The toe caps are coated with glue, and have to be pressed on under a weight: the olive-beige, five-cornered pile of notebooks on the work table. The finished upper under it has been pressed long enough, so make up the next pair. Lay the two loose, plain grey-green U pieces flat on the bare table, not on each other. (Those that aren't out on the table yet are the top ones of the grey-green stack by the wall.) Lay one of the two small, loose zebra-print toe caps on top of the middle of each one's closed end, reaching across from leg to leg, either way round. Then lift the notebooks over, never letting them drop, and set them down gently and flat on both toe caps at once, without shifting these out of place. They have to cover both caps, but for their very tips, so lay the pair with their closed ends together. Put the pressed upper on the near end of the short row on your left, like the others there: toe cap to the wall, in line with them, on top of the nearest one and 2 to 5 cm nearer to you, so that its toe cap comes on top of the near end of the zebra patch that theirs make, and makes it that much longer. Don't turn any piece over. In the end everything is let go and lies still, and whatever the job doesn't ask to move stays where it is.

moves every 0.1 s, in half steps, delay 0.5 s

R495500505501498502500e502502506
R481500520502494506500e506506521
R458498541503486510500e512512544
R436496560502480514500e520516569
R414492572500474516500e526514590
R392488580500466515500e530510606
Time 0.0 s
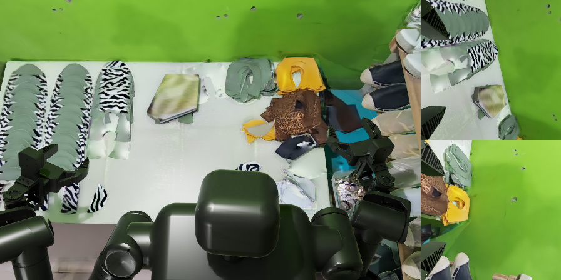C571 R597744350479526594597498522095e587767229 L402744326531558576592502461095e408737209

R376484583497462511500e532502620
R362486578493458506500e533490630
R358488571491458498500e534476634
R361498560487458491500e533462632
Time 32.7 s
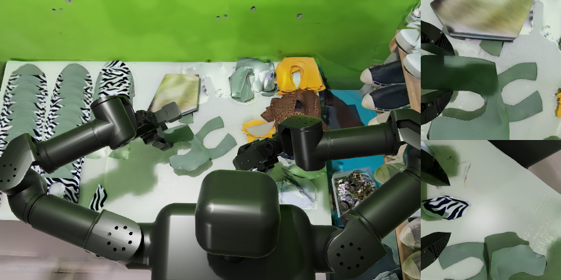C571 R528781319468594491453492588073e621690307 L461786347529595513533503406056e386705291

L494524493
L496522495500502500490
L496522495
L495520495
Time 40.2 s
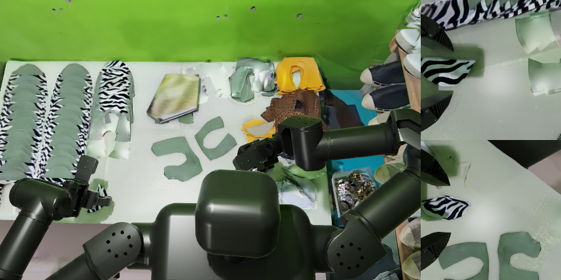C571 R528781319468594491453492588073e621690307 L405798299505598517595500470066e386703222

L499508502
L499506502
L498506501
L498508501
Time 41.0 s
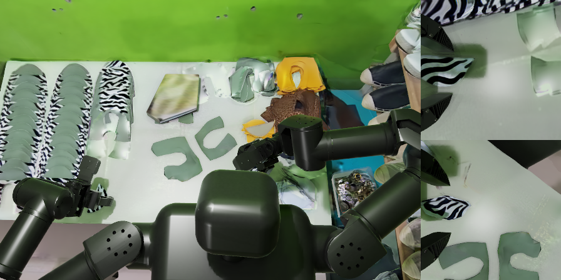C571 R528781319468594491453492588073e621690307 L405801299505599516595500470066e385703224

L498508499
L498508499500498500500
L497508497
L500500500500500500500
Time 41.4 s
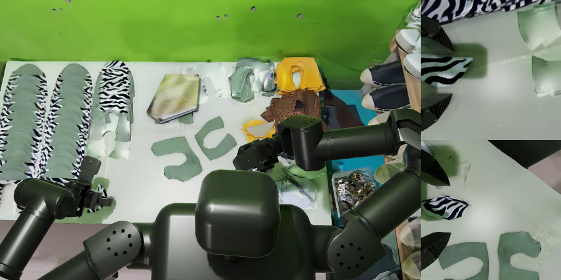C571 R528781319468594491453492588073e621690307 L405802299505598517596500470066e385703224

L500500500
hold
hold
hold
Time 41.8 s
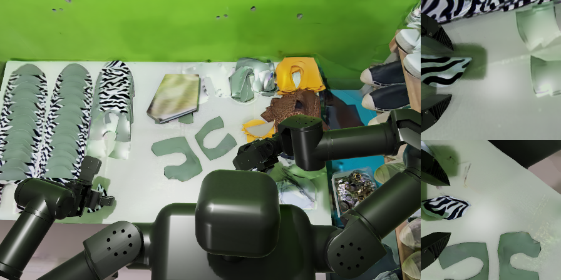C571 R528781319468594491453492588073e621690307 L405802300505598517596500470068e385703224

L498498499
L495496495498498501500
L495498495498498501469
L496498499500498500469
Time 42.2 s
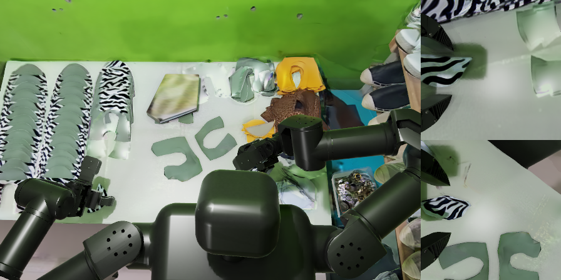C571 R528781319468594491453492588073e621690307 L405802300505598517595500470068e385703224

L498500501500498500476
L501502496500498500487
L501500496500500500487
L501500496500500500487
L499488498
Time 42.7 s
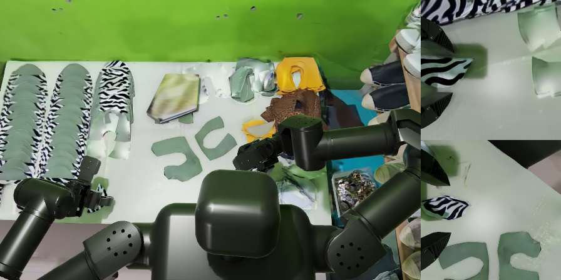C571 R528781319468594491453492588073e621690307 L404801300505598517596501471051e385703224

L499478498
L498470501
L498468501
L499468502
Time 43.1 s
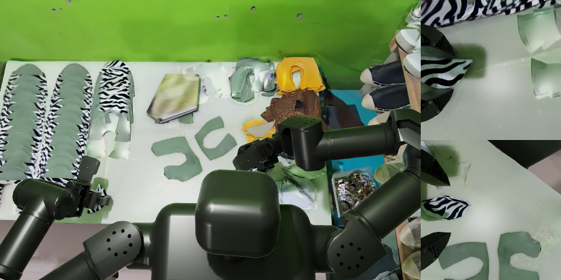C571 R528781319468594491453492588073e621690307 L405801299504598517596501471050e385703223

L499468502e500478500
L497468503e499472502
L496470499
L498470501
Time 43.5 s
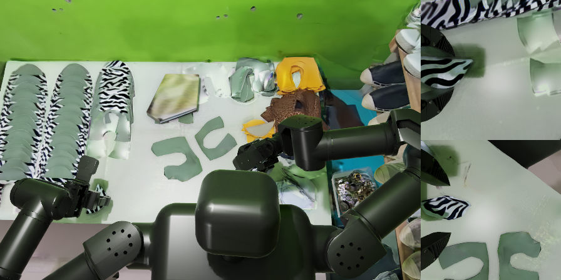C571 R528781319468594491453492588073e621690307 L405796299505599517596500471050e386701222

L498470501
L496476501e501474502
L497488503e501476502
hold
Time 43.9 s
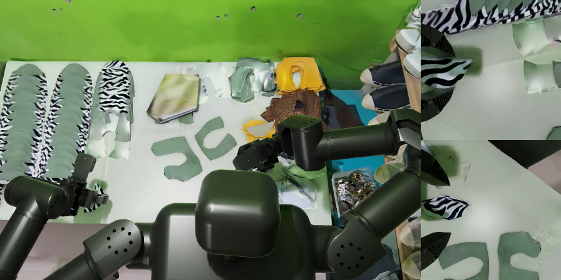C571 R528781319468594491453492588073e621690307 L405790299505598517596500471050e386698222

hold
hold
hold
L502500506e497500505
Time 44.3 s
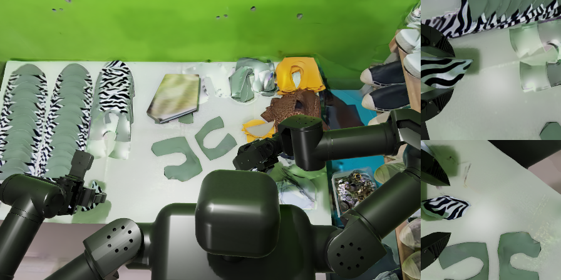C571 R528781319468594491453492588073e621690307 L404786299504598517596501471050e386696221

L507502523503506497490e494504514
L514506548509512495490e486508525
L524508570513516494490e482512538
L537506587516522491490e477516552
L550504602520530490490e477518565
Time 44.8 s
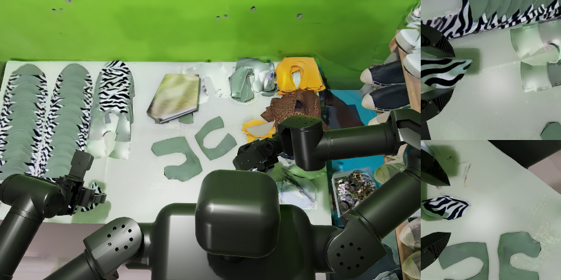C571 R528781319468594491453492588073e621690307 L405786299505598517596501471050e386695223

L566502610520536490490e476520577
L584500613521544488490e477522589
L602496611521552488490e483520596
L617494598520558490490e490518605
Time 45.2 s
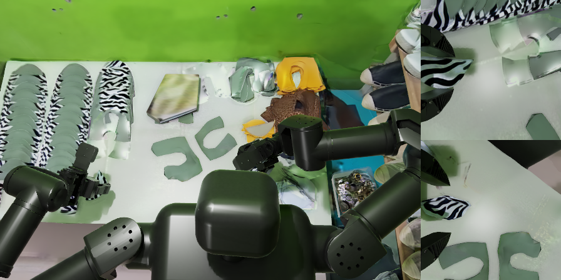C571 R528781319468594491453492588073e621690307 L409787313511596525592499460050e383697230

L631492582521566492490e496516611
L637494559517572495490e504514611
L640500531512578499490e514512615
L638504511511582503490e524508614
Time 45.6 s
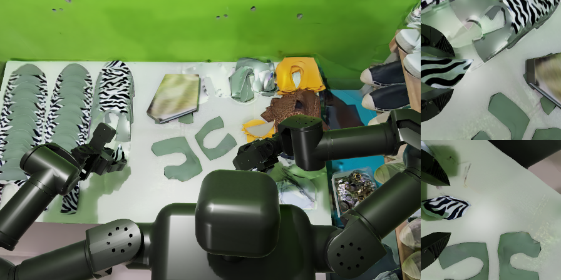C571 R528781319468594491453492588073e621690307 L426786336528590533575501433050e379701247

L623510488511584509490e531502610
L604516471510584514490e538498604
L582524460507582519490e544496598
L558532455507580525490e548494590
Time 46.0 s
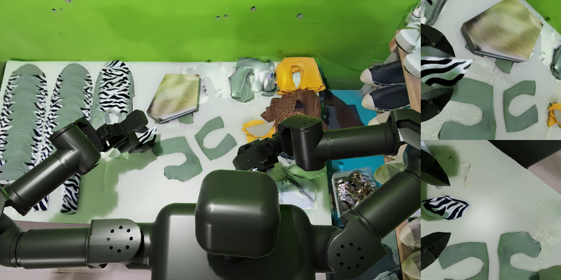C571 R528781319468594491453492588073e621690307 L454785349548584524531509405050e380703269

L538534456508574527490e550492581
L518534462506568527490e549492569
L502530470506560527490e548492559
L493526481508550527490e543492548
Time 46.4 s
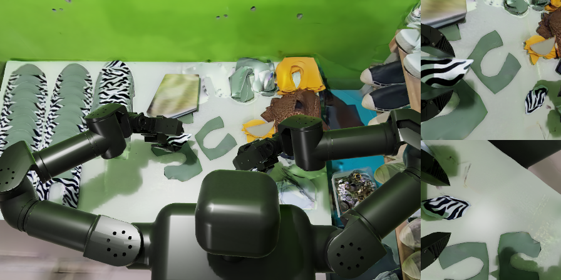C571 R528781319468594491453492588073e621690307 L476788344547588500470516406050e386704291

L489520489507540523490e536492538
L490514494505530517490e528494527
L492508500503518510490e517496516
L496504501501506504490e506498507
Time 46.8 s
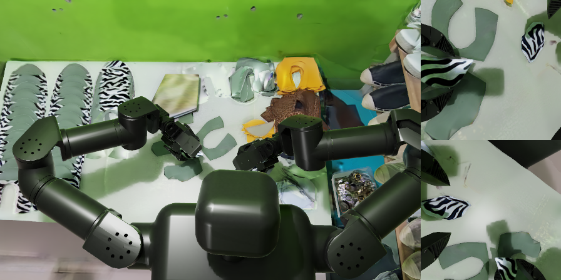C571 R528781319468594491453492588073e621690307 L481794335525596485425509434050e396703305

L497502503
hold
hold
hold
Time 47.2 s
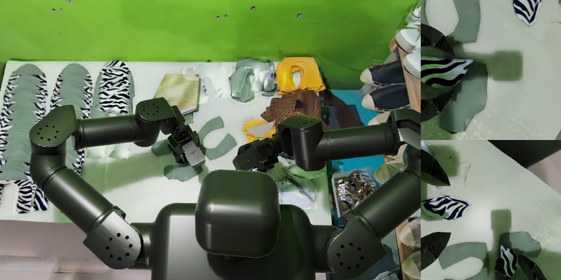C571 R528781319468594491453492588073e621690307 L480797333509598485412501453050e402701312

L498512501
L500524500
L500518500500500500514
L499508498500500500512
L500502500500500500510
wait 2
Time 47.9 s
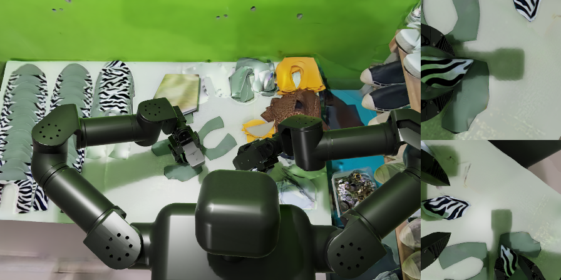C571 R528781319468594491453492588073e621690307 L479799334509599485412501453050e402702312

hold
hold
hold
L500488500
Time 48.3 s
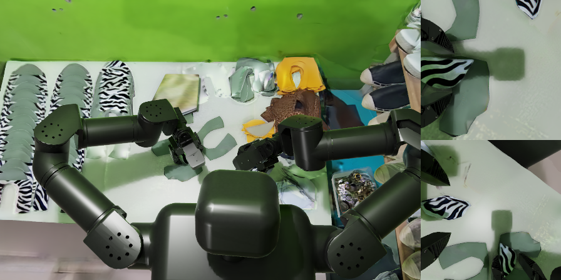C571 R528781319468594491453492588073e621690307 L479800334508599485412501453061e403702313

L500476500
L501472502
L501470504500500500469
L501468502500500500469
L503466503502500499476
L502468501502500499491
L501468502
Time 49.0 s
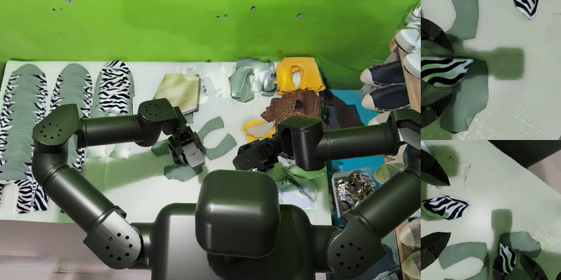C571 R528781319468594491453492588073e621690307 L479797334508599485412500453061e402701312

L501466502
L501466502
L502472501
L501484502
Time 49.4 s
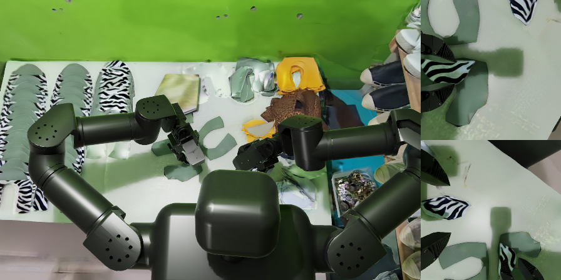C571 R528781319468594491453492588073e621690307 L479792334508599485411500453032e401699311

L501492502
hold
hold
hold
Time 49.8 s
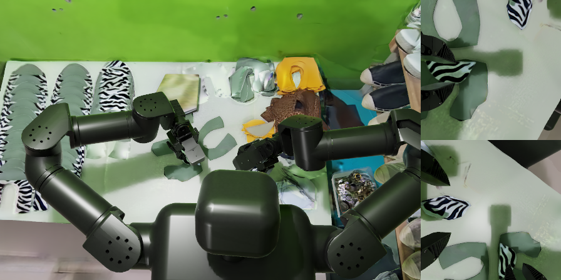C571 R528781319468594491453492588073e621690307 L479786334508599485412500453031e400697310

L502498508499498498500e500502500
L504496528501494496500e500508500
L506496557504488491500e500516500
L505494584504484486500e500524500
L498494604503478482500e500532500
L488492620505472480500e500538500
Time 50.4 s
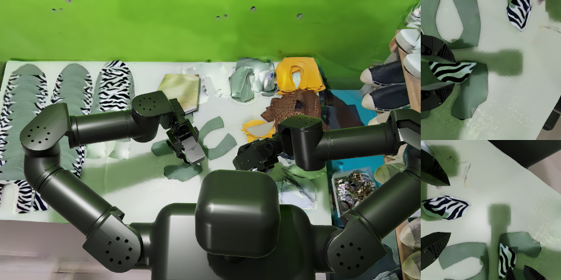C571 R528781319468594492453492588073e621690307 L479785334508599485412500453031e400697310

L474492628506468477500e499540496
L457492628506466477500e498542494
L439496623504464478500e500544494
L424502613502462479500e500542492
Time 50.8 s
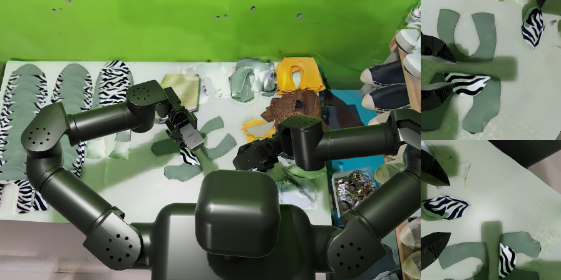C571 R528781319468594492453492588073e621690307 L480784350518598489417509445031e400701310

L410508600502462479500e499540490
L405512583503464481500e497538488
L406514564501468483500e497532488
L415514547501472487500e499526490
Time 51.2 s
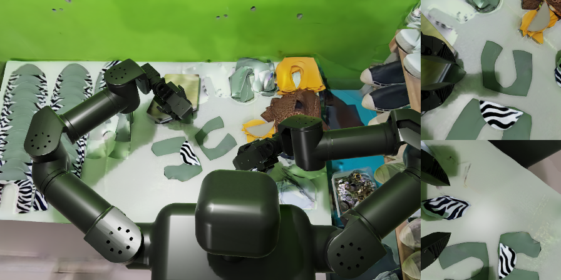C571 R528781319468594492453492588073e621690307 L473782375535594499434524428031e400709309

L432514532500478492500e498520492
L461510517500488494500e499512496
L483506507e499506498
hold
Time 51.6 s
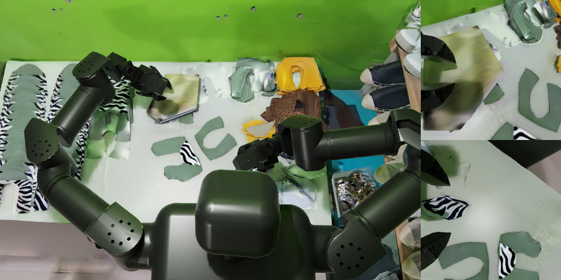C571 R528781319468594492453492588073e621690307 L455783392546588511457533416031e400715307

hold
hold
hold
hold
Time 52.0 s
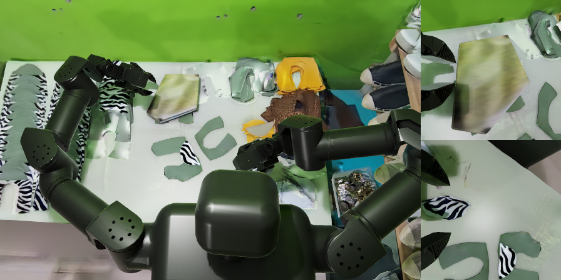C571 R528781319468594492453492588073e621690307 L445785397549586516468534412031e399718306

hold
R497522505498508494500e481506520
R497568511497520482500e441522556
R497602505496524472500e408538578
R501586496497516476500e419538560
R499540496499504488500e461522525
R500508500
hold
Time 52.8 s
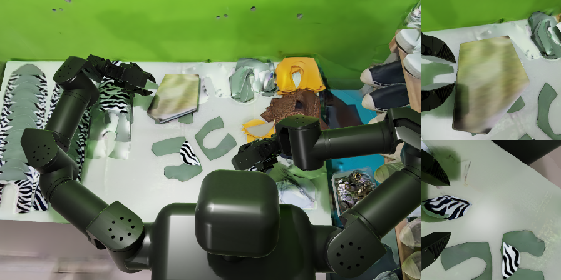C571 R528787320473596493459495591073e616692311 L445785397549586516468535412031e400719306

hold
hold
hold
R498510499
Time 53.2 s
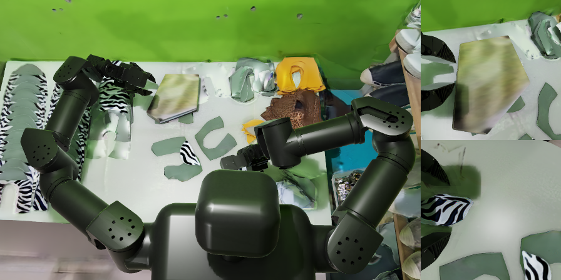C571 R528797320483598494465500594073e606697319 L445785397549586516468535412031e400719306

R498520499
R499522498
R499518498
R498514501
R498514501
R498514501
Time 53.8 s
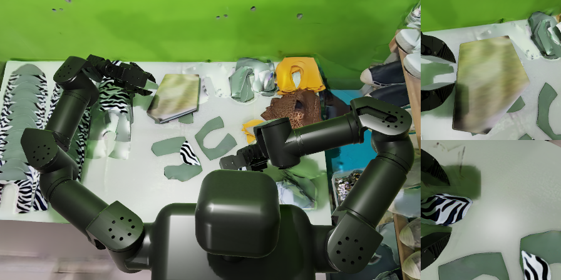C571 R528799320483598494465500594073e605698319 L445785397549586516468535412031e400719306

R500514500
R500508500
R500506500
R499504498
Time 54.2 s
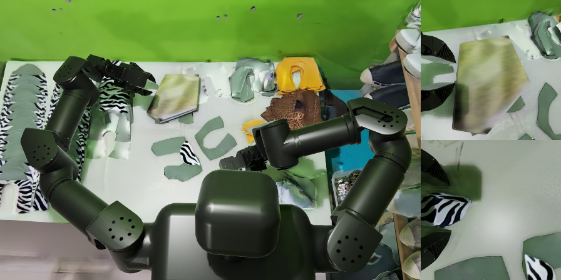C571 R528802320483598494465500594073e605699320 L445785397549586516468535412031e400719306

R499504498
R499504498
R502504499
R502504499
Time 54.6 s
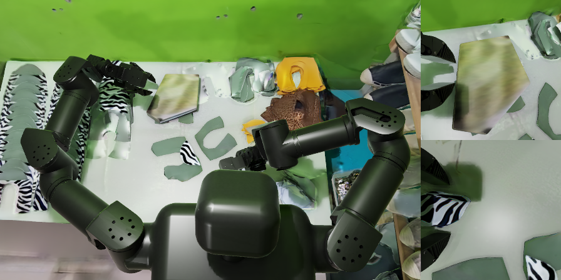C571 R527803320483598494465500594075e605700320 L445785397549586516468535412031e400719306

R501504498
R501504498
R501504498
R501504498
R501504498
R501504498
R502498499
R502492499
R502494499500502500469
R502496501500502500469
R501498502500502500475
R504500501500500500486
R504500501502500499486
R502500501502500499487
R502482501
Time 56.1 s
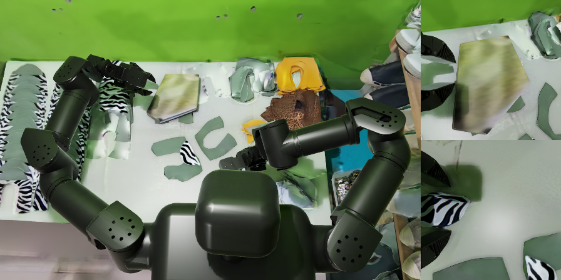C571 R527801319483598493465500594059e605700320 L445785397549586516468535412031e400719306

R502464501
R499428504
R499402504
R496432507
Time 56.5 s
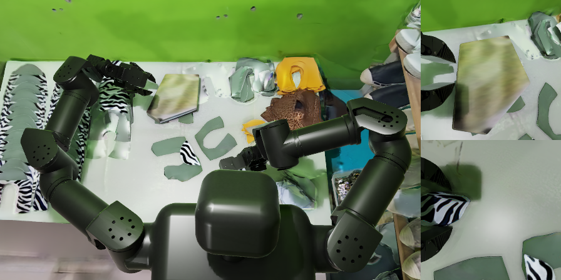C571 R528801320483598494465500594058e605698320 L445785397549586516468535412031e400719306

R498476507
hold
hold
hold
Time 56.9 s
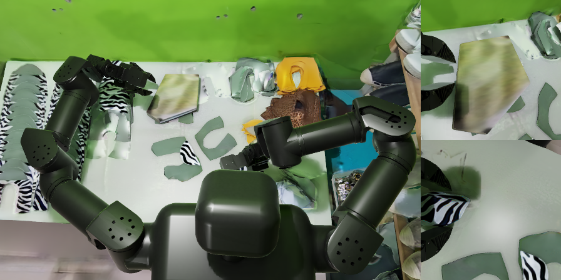C571 R528789319484598493465501594058e606694319 L445785397549586516468535412031e400719306

R492500508500514500490
R480500516500526500490
R464498527501532502490
R461498530501536502490
R461498532501540502490e458508522
R461498530498540501490e458488520
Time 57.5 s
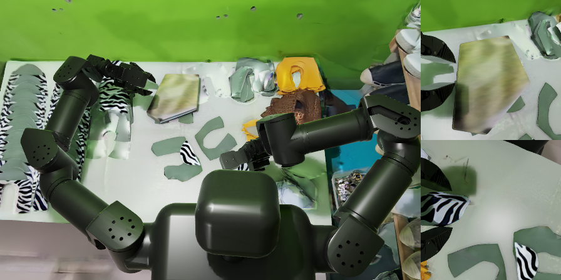C571 R528786320484598494469500595058e606692319 L445785397549586516468535412031e400719306

R465498537502540499490
R465500537502538499490
R466500533500538500490
R464500533500540500490
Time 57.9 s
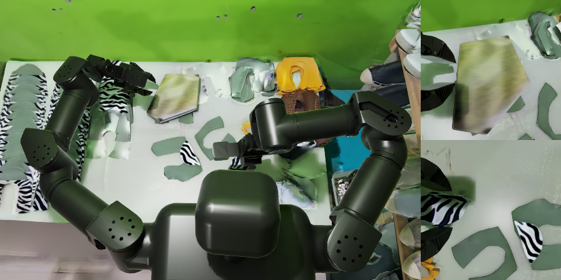C571 R521786324482598498494501600058e600696322 L445785397549586516468535412031e400719306

R466500534502540499490
R468500534502540499490
R467500532500538500490
R467502532499538498490
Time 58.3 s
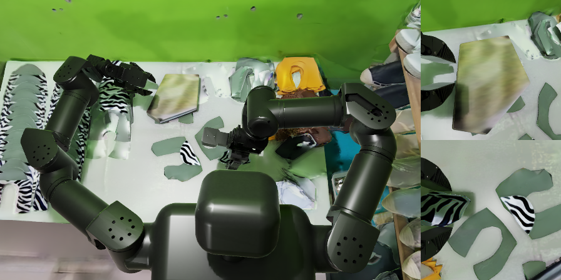C571 R513785330482598503522501597058e592695325 L445785397549586516468535412031e400719306

R467502530501540498490
R467500530502540499490
R467500530500538500490
R467502530500538500490
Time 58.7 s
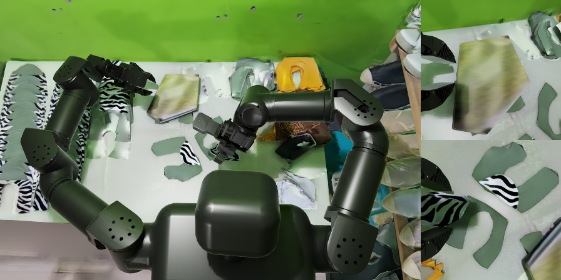C571 R506785336484598508549501587058e586694327 L445785397549586516468535412031e400719306

R466508528500538500490
R468510526499538498490
R478532517499526498490
R488546510502514499490e486546502
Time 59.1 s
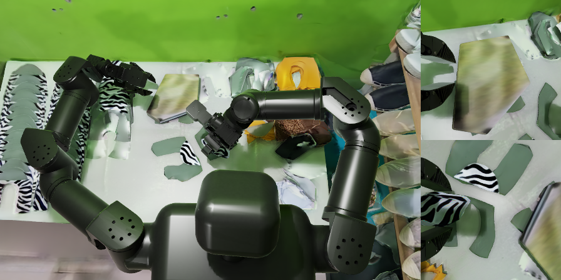C571 R499785342487598512572501570058e581695328 L445785397549586516468535412031e400719306

R495550504500508500490e494548500
R492538500498506501490
R493526504500506500490
R497522503
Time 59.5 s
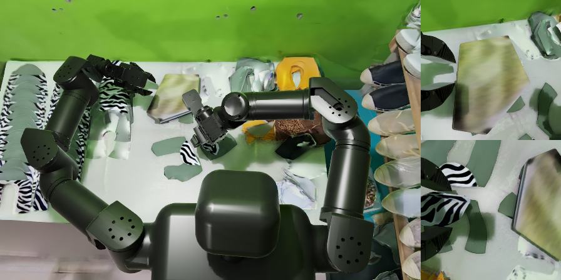C571 R492787347491598515587500550058e576698329 L445785397549586516468535412031e400719306

R500520500
R498518501e501528498
R498516501e501530496
R498514499
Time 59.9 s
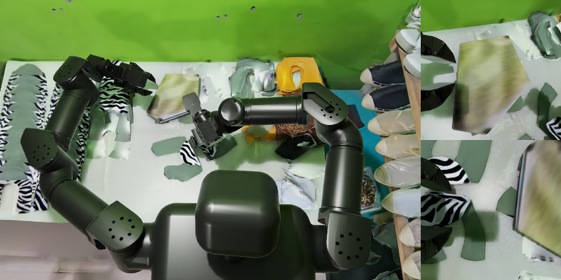C571 R491795348492598516589500546058e574705329 L445785397549586516468535412031e400719306

R501512504
R501512502
R500508500
R500504500e501512498
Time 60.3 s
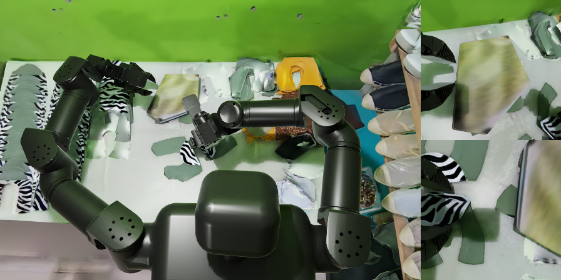C571 R491799347492598515589500546058e573708329 L445785397549586516468535412031e400719306

Re501510498
hold
hold
hold
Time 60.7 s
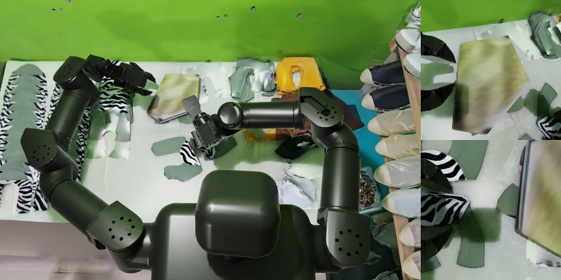C571 R491800348492598516589500545058e573710329 L445785397549586516468535412031e400719306

hold
hold
hold
hold
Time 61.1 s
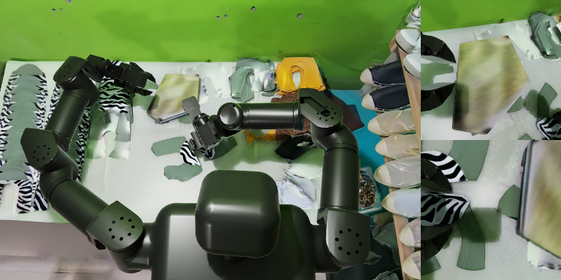C571 R491801348492598516589500545058e573712328 L445785397549586516468535412031e400719306

hold
R500500500500500500514
R500500500500500500512
R500500500500500500510
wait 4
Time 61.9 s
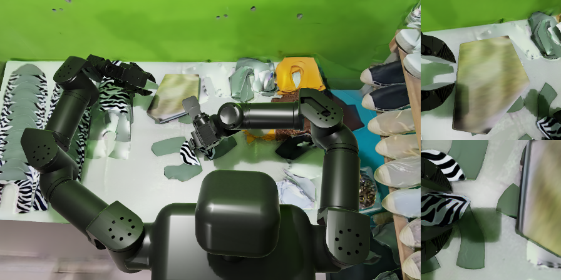C571 R491801348492598516589500545065e573712328 L445785397549586516468535412031e400719306

hold
R500484500
R500468500
R498444501
R498428499
R489434522512498507510
R482450540522496512510
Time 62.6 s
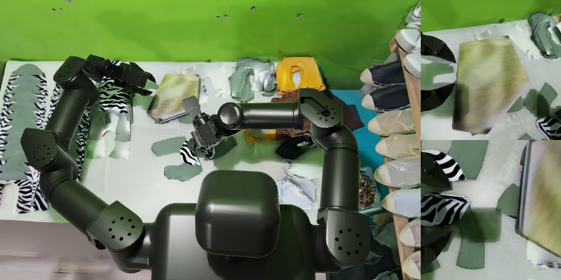C571 R491800348493599516589500545068e574710329 L445785397549586516468535412031e400719306

R479474550527494515520
R475490553530494517515
R477498552530496519515e521528494
R480502545526496518509e519532493
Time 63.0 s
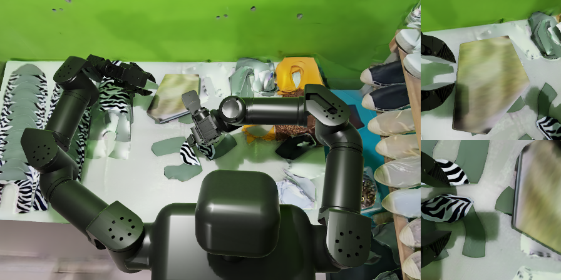C571 R491788350491598519589499546070e576707329 L445785397549586516468535412031e400719306

R486504523513496511500
R485500521513496509500
R485500527515496510500
R490504524513498509500
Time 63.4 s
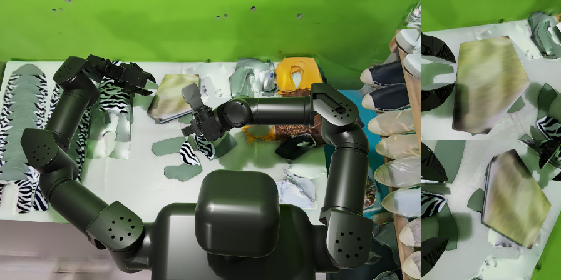C571 R487784362479589540587499549090e579706328 L445785397549586516468535412031e400719306

R490504517510498507500
R493502506505498505500
R497508503503498503500
R495508505505498505500
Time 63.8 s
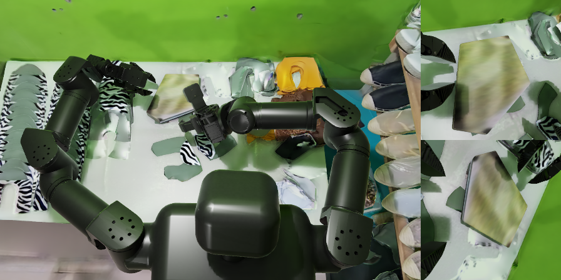C571 R484784369471582550586500551094e582710328 L445785397549586516468535412031e400719306

R495512505
R495512505503500503500
R494510508505500503500e501520496
R493512504503498503500
